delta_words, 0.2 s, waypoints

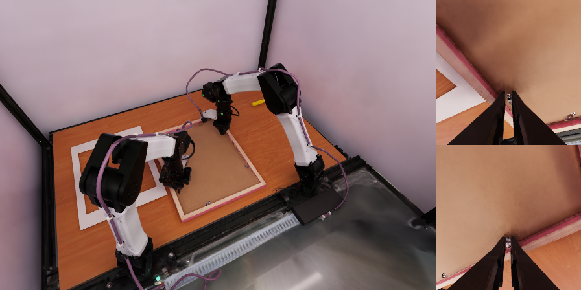R 21 759 730, 0 100 -1, 22 1 98, 7. L -147 759 447, -2 100 1, 100 2 -8, 10. Camera 782, 0 76 65, 100 0 0

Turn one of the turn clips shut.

R right 0 close 7 L left 2 down 2 near 2 tipnear 1 cw 3 close 10
